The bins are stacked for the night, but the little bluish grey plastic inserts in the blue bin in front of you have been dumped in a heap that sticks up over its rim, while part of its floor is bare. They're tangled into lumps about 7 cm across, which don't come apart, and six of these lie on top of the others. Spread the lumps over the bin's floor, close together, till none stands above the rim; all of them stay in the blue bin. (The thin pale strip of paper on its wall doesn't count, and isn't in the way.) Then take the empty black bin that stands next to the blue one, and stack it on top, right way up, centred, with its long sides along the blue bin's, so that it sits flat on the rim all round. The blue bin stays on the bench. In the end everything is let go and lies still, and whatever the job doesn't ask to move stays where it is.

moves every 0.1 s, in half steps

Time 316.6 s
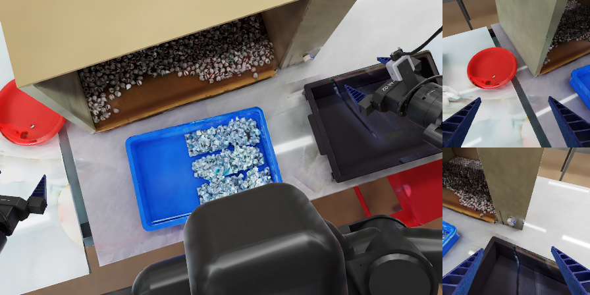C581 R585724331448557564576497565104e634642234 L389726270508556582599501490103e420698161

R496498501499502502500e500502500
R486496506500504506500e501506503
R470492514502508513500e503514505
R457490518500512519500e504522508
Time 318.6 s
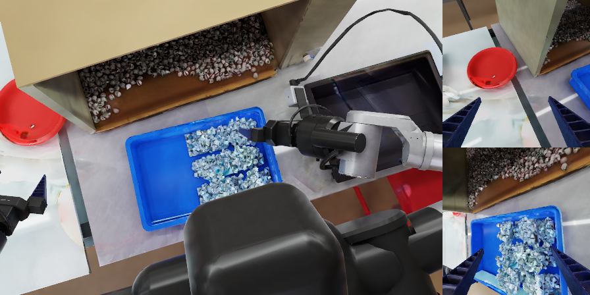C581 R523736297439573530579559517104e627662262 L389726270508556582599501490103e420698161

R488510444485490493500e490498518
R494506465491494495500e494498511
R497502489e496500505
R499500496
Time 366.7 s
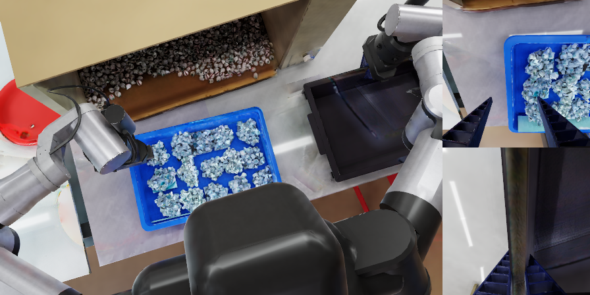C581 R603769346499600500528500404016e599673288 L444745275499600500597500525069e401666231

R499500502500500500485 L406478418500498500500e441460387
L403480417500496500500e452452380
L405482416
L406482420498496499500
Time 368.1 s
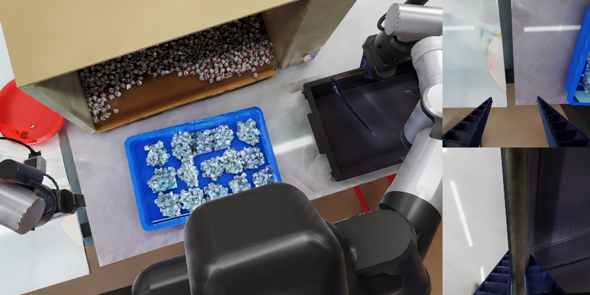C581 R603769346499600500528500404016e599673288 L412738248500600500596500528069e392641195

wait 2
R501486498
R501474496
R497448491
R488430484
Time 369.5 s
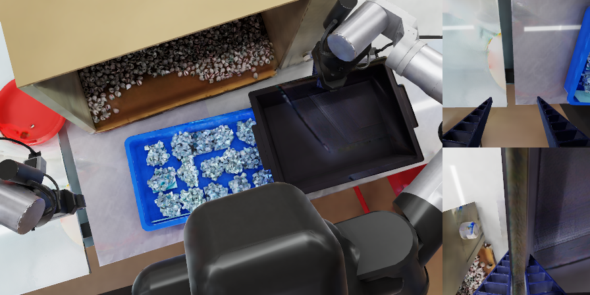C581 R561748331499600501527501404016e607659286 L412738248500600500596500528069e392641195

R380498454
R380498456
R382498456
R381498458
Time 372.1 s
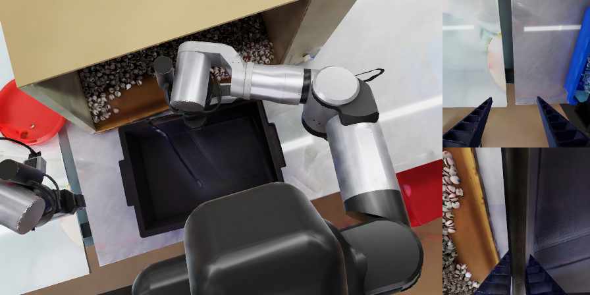C581 R484752309499600500524501403016e551672296 L412738248500600500596500528069e392641195

R501522498
R501514498
R499504497
hold
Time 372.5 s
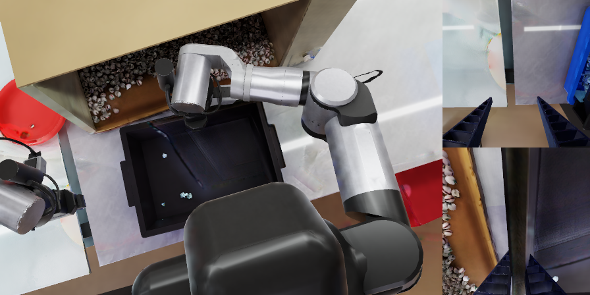C581 R484754309499600500524500403016e551674295 L412738248500600500596500528069e392641195

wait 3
R500502500
R500504500
R500504500500500500535
R500504500501500498535
R502502501501500498527
R502502501500500500508
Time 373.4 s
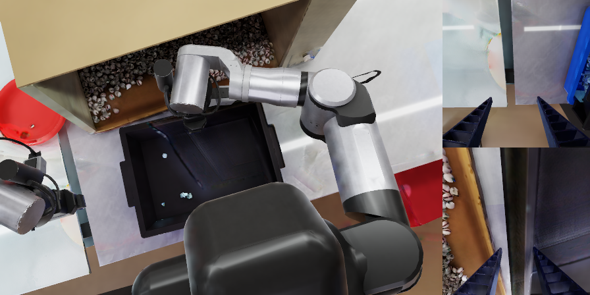C581 R483755309499600500524500403049e551674295 L412738248500600500596500528069e392641195

hold
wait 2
R504488495508500502500
R505476491515500505500
R502450488510498503500
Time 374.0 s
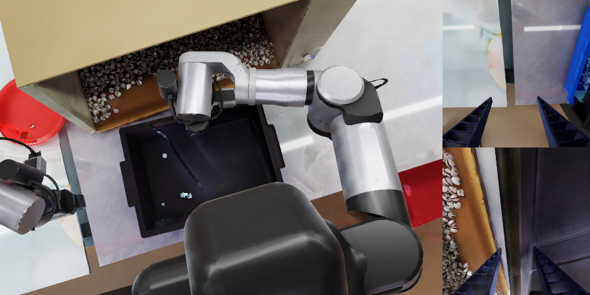C581 R484751308498600506524506403050e554672296 L412738248500600500596500528069e392641195

R501430490
R509418499
R522422496
R561446494
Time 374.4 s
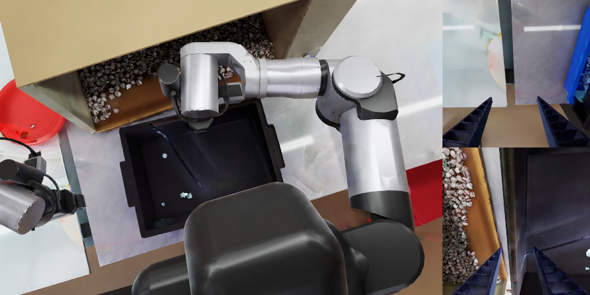C581 R489737307497600507524507403050e560665298 L412738248500600500596500528069e392641195

R591466491
R616482486
R617480482
R612482483
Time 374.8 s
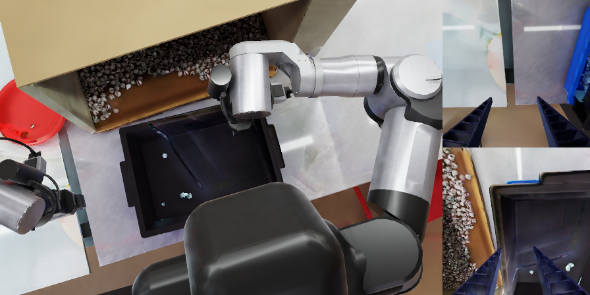C581 R512732305498600507524507403050e581661297 L412738248500600500596500528069e392641195

R605484485
R575488488
R547492492
R518496495
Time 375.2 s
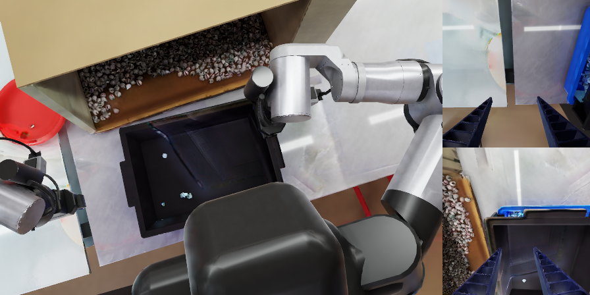C581 R525730303498600507524507403050e595658293 L412738248500600500596500528069e392641195

R505498497
hold
hold
hold
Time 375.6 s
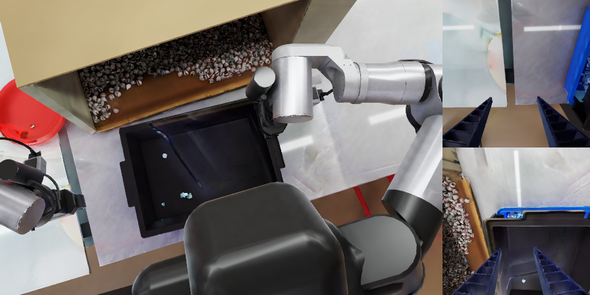C581 R526730303498600507524507403050e596658293 L412738248500600500596500528069e392641195

hold
hold
hold
hold
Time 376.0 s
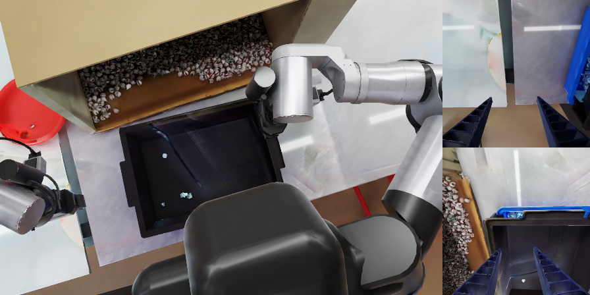C581 R526730303497600507524507403050e596658293 L412738248500600500596500528069e392641195

hold
hold
hold
hold
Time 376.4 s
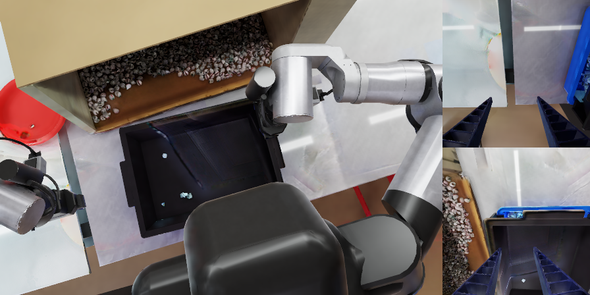C581 R526730303497600507524507403050e596658293 L412738248500600500596500528069e392641195

done
